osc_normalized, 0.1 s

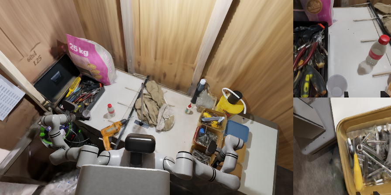R 73 -498 101, -24 10 -96, 85 -45 -26, 28. L 322 416 203, 50 -23 -84, -41 -91 1, 64. Camera -180 -49 1373, 51 3 -86, 8 -100 2

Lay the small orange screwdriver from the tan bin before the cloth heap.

[0.002, 0.016, -0.015, 0.012, 0.020, 0.008, 0.14, 0.000, 0.000, 0.000, 0.000, 0.000, 0.000, -1.00]
